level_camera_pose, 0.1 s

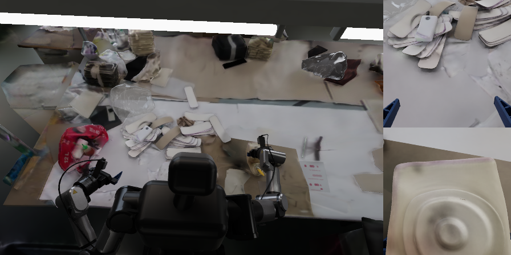R 444 1262 654, -2 85 52, 100 0 3, 92. L -423 1103 466, 34 57 75, 91 1 -42, 101. Camera 1362, 1 83 56, 100 -1 0
R611816413498585552600500503092 L394776366534557575591501458101

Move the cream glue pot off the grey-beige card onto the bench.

R617817421498585553600500503051
